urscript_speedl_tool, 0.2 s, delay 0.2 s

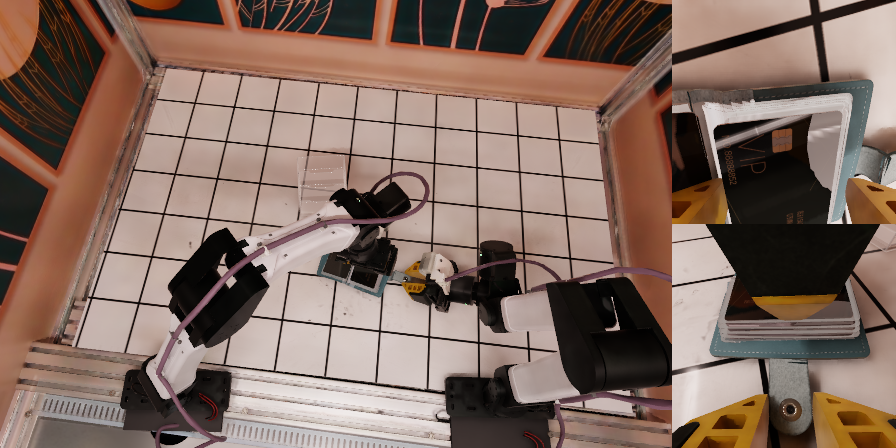R 159 852 203, -86 44 28, 32 3 95, 20. L 76 841 235, 20 98 -7, 92 -22 -33, 56. Camera 868, 1 93 36, 100 -1 0

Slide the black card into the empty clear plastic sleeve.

speedl(in_tool([0.000, 0.000, 0.000, 0.00, 0.00, 0.00]), a=5) # right
rq_move(208) # right
speedl(in_tool([0.000, 0.000, 0.000, 0.00, 0.00, 0.00]), a=5) # left
rq_move(110) # left
